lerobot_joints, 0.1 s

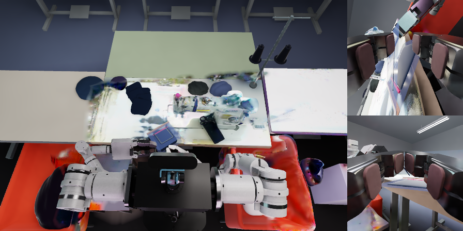R joints -67 95 88 37 -56 -118 -17, 319 51 57, 56 74 38, 80 -60 0, 17. L joints -87 -104 55 -109 -76 123 147, 313 134 49, 10 -99 -13, -46 7 -88, 45. Camera -129 -10 1393, 46 2 -89, 2 -100 -1
{"right_j1.pos": -67.0, "right_j2.pos": 95.0, "right_j3.pos": 88.2, "right_j4.pos": 37.2, "right_j5.pos": -55.6, "right_j6.pos": -117.8, "right_j7.pos": -17.0, "right_grip.pos": 17, "left_j1.pos": -87.0, "left_j2.pos": -103.6, "left_j3.pos": 54.8, "left_j4.pos": -108.9, "left_j5.pos": -76.0, "left_j6.pos": 122.6, "left_j7.pos": 146.7, "left_grip.pos": 44}

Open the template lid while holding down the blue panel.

{"right_j1.pos": -67.0, "right_j2.pos": 95.0, "right_j3.pos": 88.2, "right_j4.pos": 37.2, "right_j5.pos": -55.6, "right_j6.pos": -117.8, "right_j7.pos": -17.0, "right_grip.pos": 17, "left_j1.pos": -86.1, "left_j2.pos": -103.6, "left_j3.pos": 57.7, "left_j4.pos": -109.3, "left_j5.pos": -75.9, "left_j6.pos": 119.7, "left_j7.pos": 146.4, "left_grip.pos": 50}
